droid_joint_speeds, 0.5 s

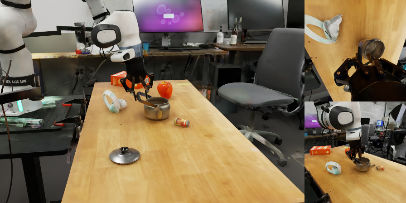R joints -11 11 6 -150 -1 172 91, 475 -36 93, 17 1 -98, 98 -8 17, 39. Camera 399 -1084 435, 11 94 -33, 99 -12 0

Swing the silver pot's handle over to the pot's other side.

[0.14, -0.04, -0.09, 0.00, 0.03, -0.05, 0.05, 0.16]
